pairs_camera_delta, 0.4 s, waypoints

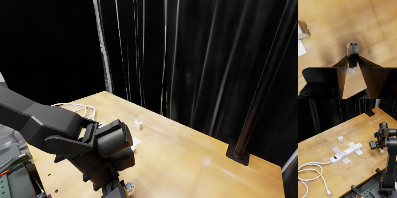R -81 260 342, 34 82 45, 47 26 -84, 21. Camera 438, 0 -90 -44

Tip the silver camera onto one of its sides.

position x=-1 y=+2 z=-3 rotation rx=+25.9 ry=+31.4 rz=+15.3 grip=-10
